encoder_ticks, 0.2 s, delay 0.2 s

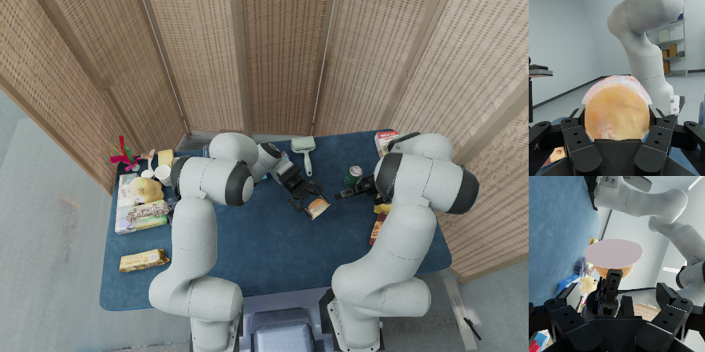R joints -13 25 -16 -128 50 69 43, 357 -220 211, -28 96 -5, -32 -4 95, 85. L joints -11 37 -12 -111 -58 81 115, 320 -135 196, -79 -61 -4, -59 78 -19, 63. Camera -147 45 1253, 50 1 -87, -3 -100 -3
1896,2327,1870,590,2620,2838,2542,85,1924,2464,1907,782,1388,2971,3351,63

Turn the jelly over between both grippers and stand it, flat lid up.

1903,2322,1865,580,2640,2841,2544,85,1923,2466,1909,790,1394,2953,3329,23
